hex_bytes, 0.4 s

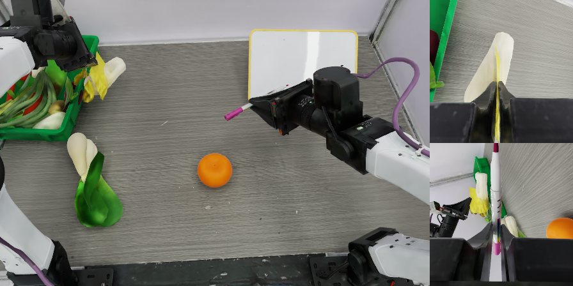R 87 528 441, -49 44 75, 23 90 -37, 9. L -302 537 588, 8 64 76, 93 -32 17, 0. Camera 723, -1 84 54, 100 1 0

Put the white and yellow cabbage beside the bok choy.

800800800800800800FFF6519687477F37EA81DFFF
